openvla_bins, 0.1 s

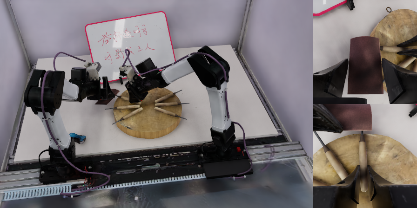R -111 -23 1439, -69 25 68, 42 -63 65, 15. L -225 -43 1434, 49 -16 86, 87 3 -49, 66. Camera 1041, 0 -72 -69

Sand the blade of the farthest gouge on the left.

128 128 128 128 128 128 0 128 129 128 127 128 128 139
